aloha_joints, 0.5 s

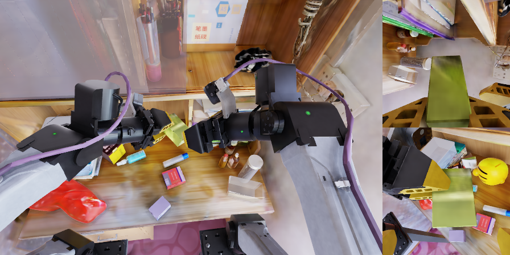R joints -4 56 66 -65 -47 -20, 214 -99 465, 43 71 -56, 64 -68 -37, 86. L joints -29 63 51 -19 30 -67, 256 -27 424, 40 -79 -46, 12 -45 89, 24. Camera -40 -34 807, 60 -11 -79, -11 -99 6
[-0.503, 1.105, 0.887, -0.335, 0.527, -1.173, 0.25, -0.063, 0.973, 1.147, -1.138, -0.829, -0.345, 0.92]

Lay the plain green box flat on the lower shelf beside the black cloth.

[-0.503, 1.105, 0.887, -0.333, 0.527, -1.173, 0.20, -0.061, 0.963, 1.044, -0.984, -0.834, -0.301, 0.92]
